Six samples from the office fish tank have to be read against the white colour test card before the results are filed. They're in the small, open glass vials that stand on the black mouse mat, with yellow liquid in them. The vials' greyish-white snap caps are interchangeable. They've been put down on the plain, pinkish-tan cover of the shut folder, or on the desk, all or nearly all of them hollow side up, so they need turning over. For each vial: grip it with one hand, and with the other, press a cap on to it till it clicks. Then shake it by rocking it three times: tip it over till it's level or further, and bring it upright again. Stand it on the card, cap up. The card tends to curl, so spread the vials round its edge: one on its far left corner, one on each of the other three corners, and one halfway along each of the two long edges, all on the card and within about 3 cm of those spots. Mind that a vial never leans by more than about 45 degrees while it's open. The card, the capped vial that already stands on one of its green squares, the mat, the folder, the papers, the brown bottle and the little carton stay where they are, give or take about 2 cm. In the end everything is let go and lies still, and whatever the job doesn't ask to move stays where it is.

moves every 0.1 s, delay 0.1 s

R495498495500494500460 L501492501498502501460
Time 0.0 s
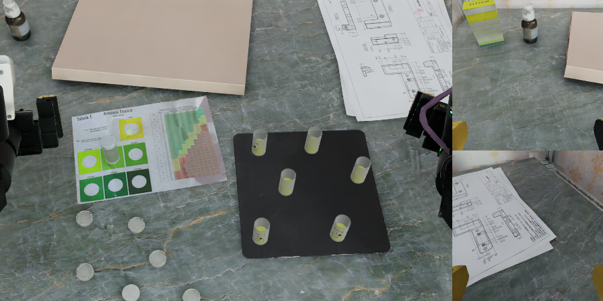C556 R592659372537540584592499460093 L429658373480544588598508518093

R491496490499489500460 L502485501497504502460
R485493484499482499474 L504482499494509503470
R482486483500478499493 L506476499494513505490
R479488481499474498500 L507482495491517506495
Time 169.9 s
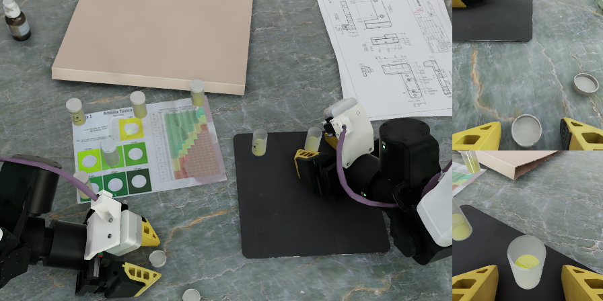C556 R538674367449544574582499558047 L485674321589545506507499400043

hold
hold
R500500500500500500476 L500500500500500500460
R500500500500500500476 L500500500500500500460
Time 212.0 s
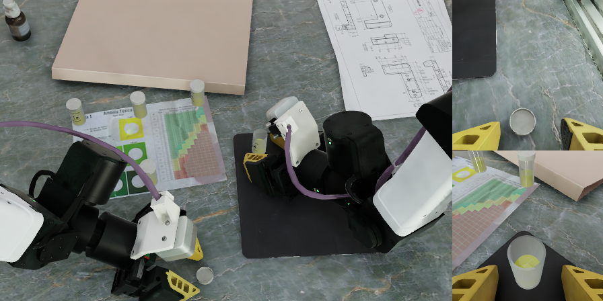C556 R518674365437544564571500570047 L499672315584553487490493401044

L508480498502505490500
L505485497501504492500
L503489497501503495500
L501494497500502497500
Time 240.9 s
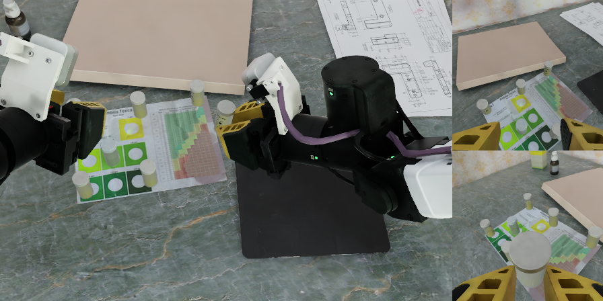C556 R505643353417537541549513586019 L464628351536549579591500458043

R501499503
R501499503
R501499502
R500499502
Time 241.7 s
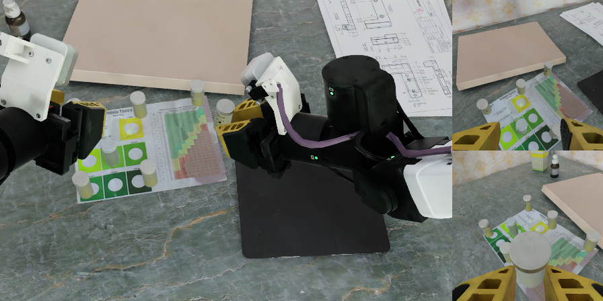C556 R504643353416536542548509587019 L464628351536549579591500458043

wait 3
R499508500499499498490
R498514501499498496490
R496529503500497493490
R494540505500496491490
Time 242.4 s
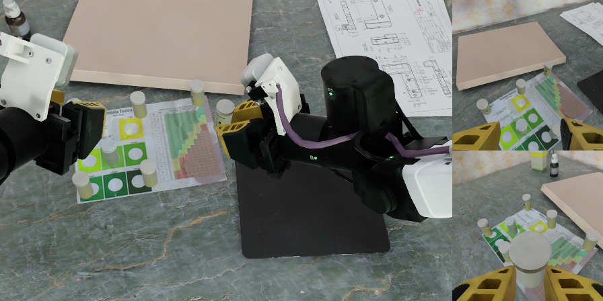C556 R504645353417537542548509587019 L464628351536549579591500458043

R495532505501496493490
R494530504503496494490
R493527505505496496490
R493528505505496496490
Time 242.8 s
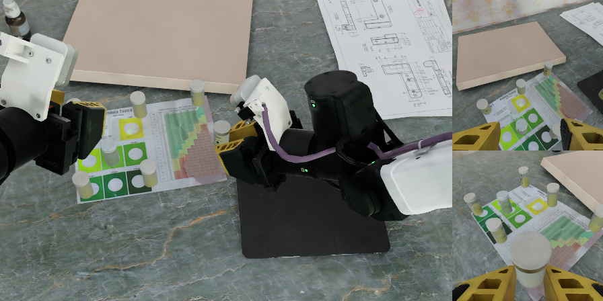C556 R504656354419544539547508588019 L464628351536549579591500458043

R494529503503496496490
R495522502504496498490
R495518501504496499490
R495512500503497499490
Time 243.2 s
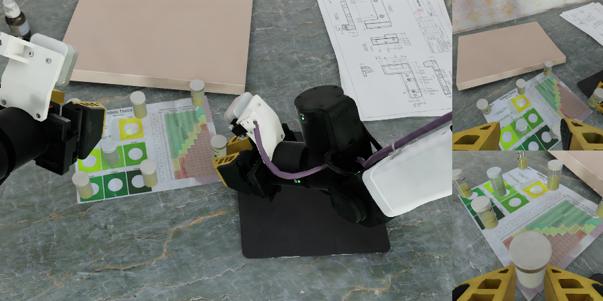C556 R503666356420547538545505589019 L464628351536549579591500458043

R496511499503497499490
R497511498502498500490
R497514498
R498515496
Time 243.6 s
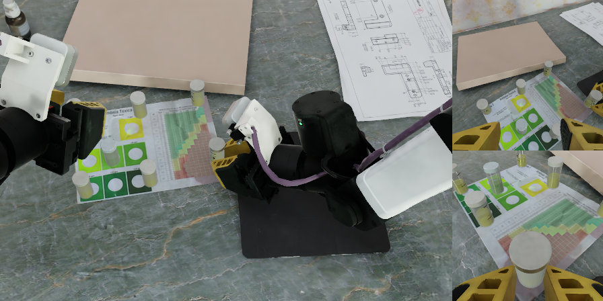C556 R503668356420546539545503589019 L464628351536549579591500458043

R498515496
R499515495
R499516494
R500514494499498498490
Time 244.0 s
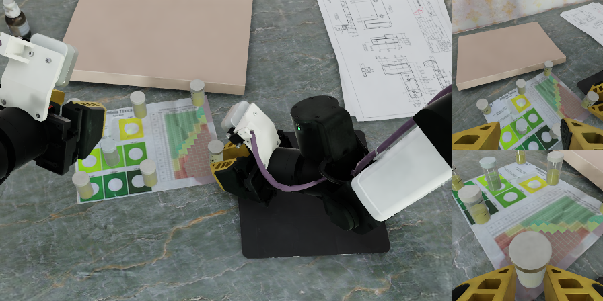C556 R502671357420545539545502589019 L464628351536549579591500458043

R500512494499498498490
R500510493499498498490
R500510493499498498490
R500511493498498498490
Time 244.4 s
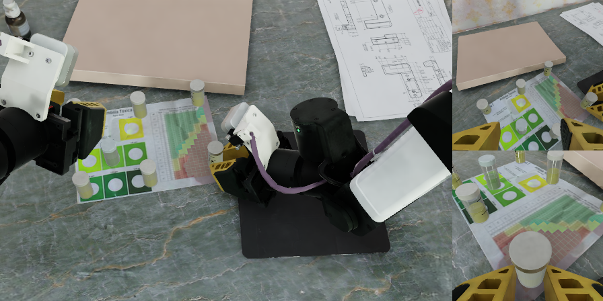C556 R502671357420544539545502589019 L464628351536549579591500458043

R500511493498498497490
R500510493498498498490
R500507494
R501506495
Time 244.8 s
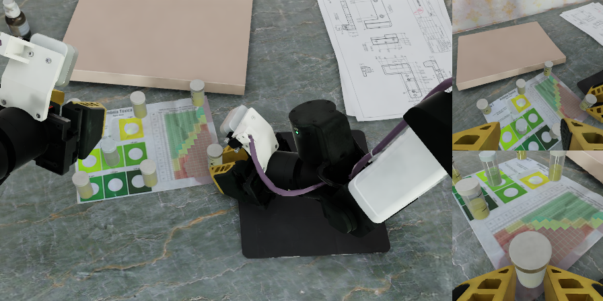C556 R502673357420545539544502590019 L464628351536549579591500458043

R501504496
R501503496
R501503496
R501503496
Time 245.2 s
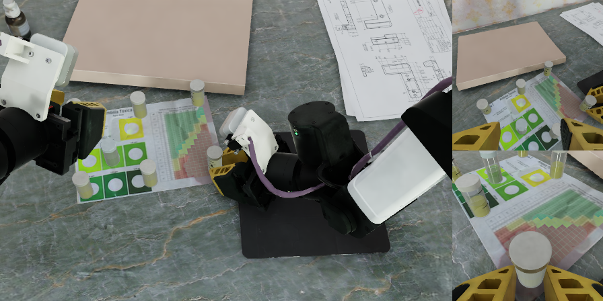C556 R502673356420546538544502590019 L464628351536549579591500458043

R500502497
R500501498
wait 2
R500501499500500500514
R500501500500500500508
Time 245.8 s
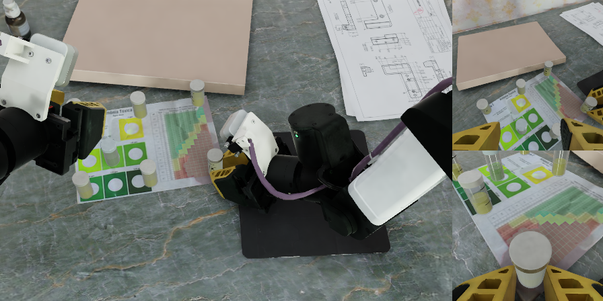C556 R502674356420546538543502590020 L464628351536549579591500458043

R500500500500500500506
hold
hold
hold
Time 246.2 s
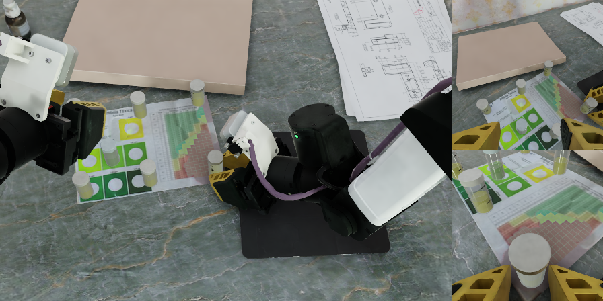C556 R502674355420546537543502590027 L464628351536549579591500458043

hold
R500498501500500500514
R500496501500500500514
R500491501500500500508
R500487500
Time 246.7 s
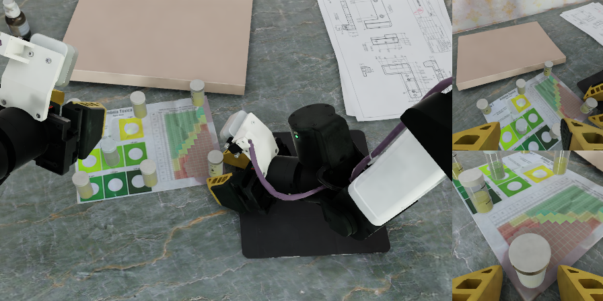C556 R502674355420546537543502590041 L464628351536549579591500458043

R502478500500500500507
R504468500500500500507
R508457498501501500500
R513453496501502500500
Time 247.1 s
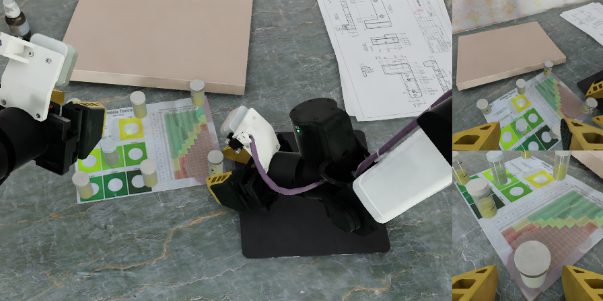C556 R502669355420546537543502590047 L464628351536549579591500458043

R521451487499506499500
R529454479497508497500
R532457471496511496500
R532460469495514495500
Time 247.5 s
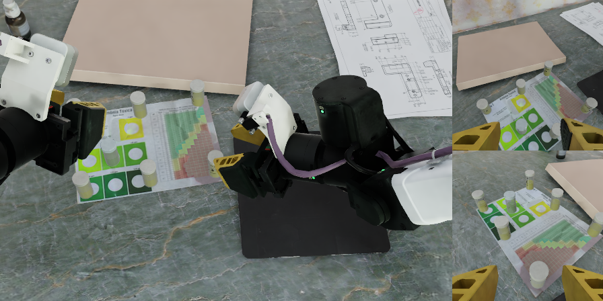C556 R506651350419542541544499590047 L464628351536549579591500458043

R530466465493515495500
R529471463492516494500
R530476466491517494500
R531480469491518493500
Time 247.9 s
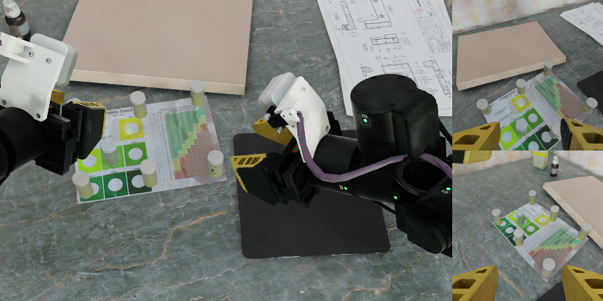C556 R511635340421540547550498587047 L464628351536549579591500458043

R527485480493518493500
R523485489495517495500
R518487500497515497500
R516489505498512498500
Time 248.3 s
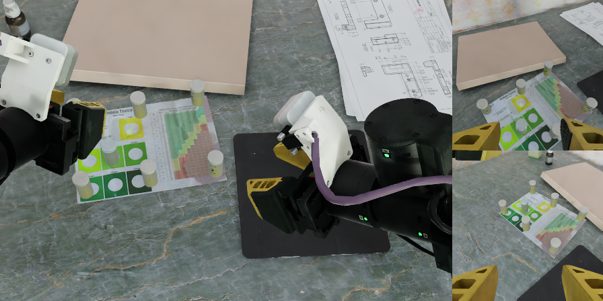C556 R516630329428547551558500582047 L464628351536549579591500458043

R512487507500510500500
R509484506501507501500
R507482506502506502500
R505480505503505503500
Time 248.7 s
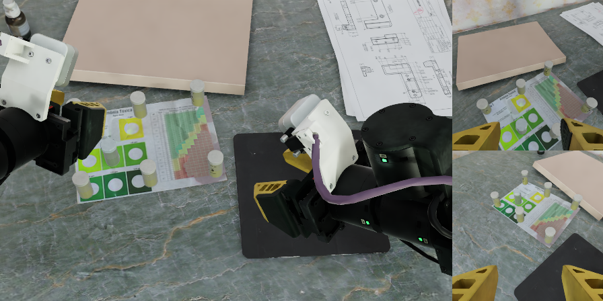C556 R518632329433552553563500578047 L464628351536549579591500458043

R504483505503505503500
R503489503502503502500
R502497501
hold
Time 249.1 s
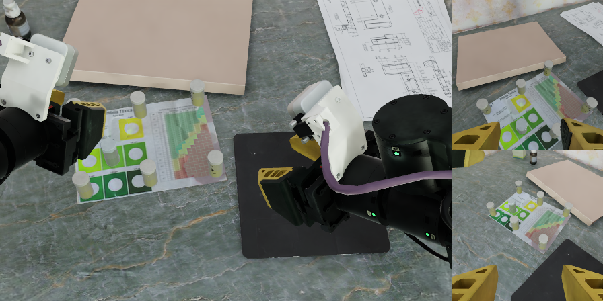C556 R519627331434548558566500575047 L464628351536549579591500458043

hold
hold
hold
hold
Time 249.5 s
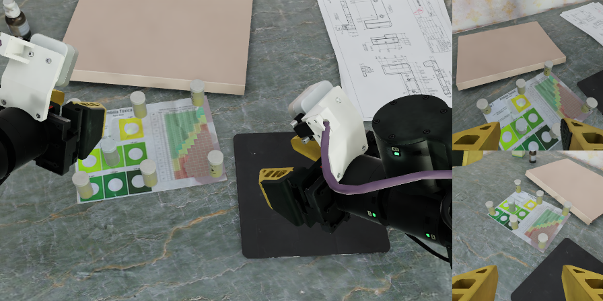C556 R520627331435549558566500575047 L464628351536549579591500458043

hold
hold
hold
hold
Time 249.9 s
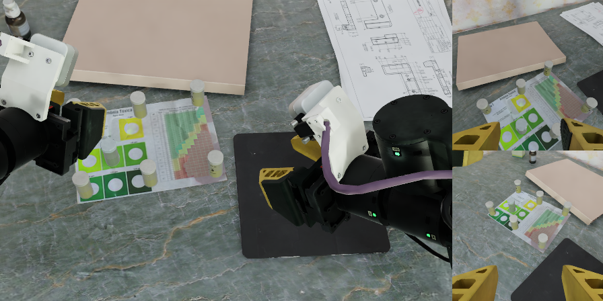C556 R520627331435549558566500575047 L464628351536549579591500458043

hold
hold
hold
hold
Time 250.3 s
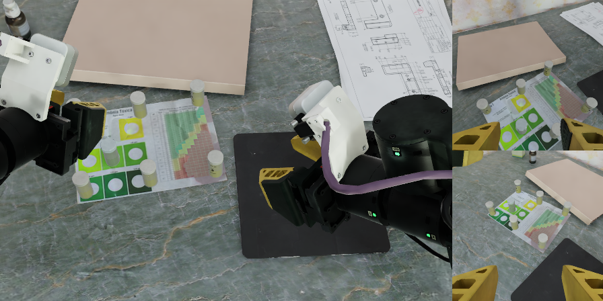C556 R520627331435549558566500575047 L464628351536549579591500458043

hold
hold
hold
hold
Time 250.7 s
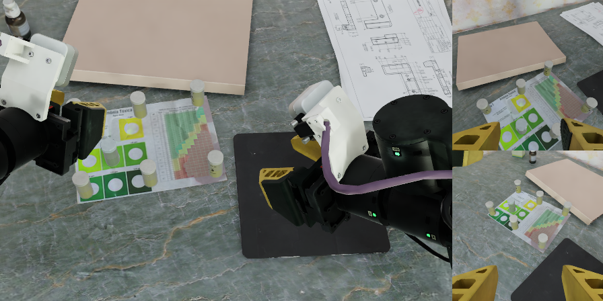C556 R520627331435549558566500575047 L464628351536549579591500458043

done
